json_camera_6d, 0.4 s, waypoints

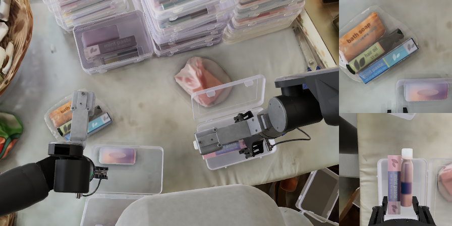R 153 54 1081, -20 23 95, -24 -95 18, 47. L -173 134 1115, 0 18 98, 100 4 -1, 22. Camera 1142, 0 -19 -98
{"right": {"position": [0.153, 0.054, 1.081], "rotation": [-0.949, 0.199, -0.244, -0.245, -0.953, 0.177], "gripper": 0.047}, "left": {"position": [-0.173, 0.134, 1.115], "rotation": [0.039, -0.984, 0.176, 0.999, 0.038, -0.007], "gripper": 0.022}}

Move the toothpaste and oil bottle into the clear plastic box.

{"right": {"position": [0.168, 0.050, 1.083], "rotation": [-0.950, 0.196, -0.245, -0.243, -0.953, 0.180], "gripper": 0.001}, "left": {"position": [-0.172, 0.135, 1.116], "rotation": [0.036, -0.983, 0.179, 0.999, 0.035, -0.009], "gripper": 0.000}}
